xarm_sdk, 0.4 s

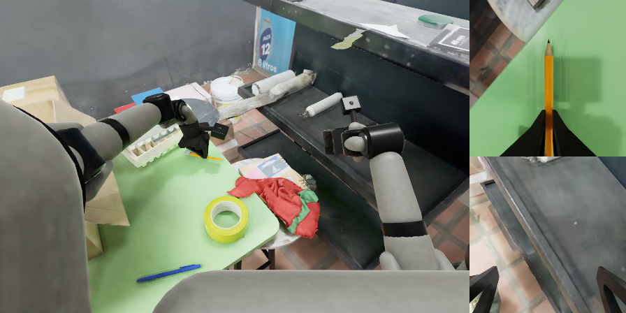R 578 -257 101, 75 -14 -65, 0 -98 21, 89. L 587 164 26, -6 -27 -96, -97 24 0, 6. Base. Camera 65 59 561, 69 1 -72, 0 -100 -1
right.set_servo_cartesian([578.3, -256.7, 101.5, 161.7, -47.0, 13.8])
right.set_gripper_position(839)
left.set_servo_cartesian([587.1, 163.9, 25.5, -179.7, -15.9, -104.2])
left.set_gripper_position(58)
base.move(0.0, 0.0, 0.0)

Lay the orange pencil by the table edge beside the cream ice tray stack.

right.set_servo_cartesian([578.3, -256.7, 101.2, 161.6, -47.0, 13.9])
left.set_servo_cartesian([587.3, 167.8, 22.4, -180.0, -15.7, -104.0])
left.set_gripper_position(173)
